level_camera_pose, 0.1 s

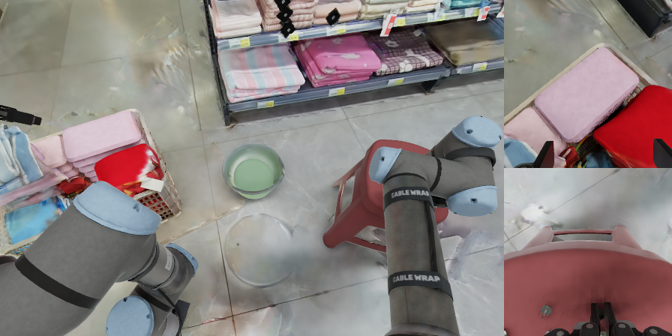R 451 743 328, 0 100 0, -95 0 30, 9. L -606 567 476, 14 88 46, 96 0 -28, 87. Camera 1171, 0 87 49, 100 0 0
R613686332500600500405500530009 L348642369514588546596500472087

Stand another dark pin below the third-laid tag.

R613685332500600500405500530024
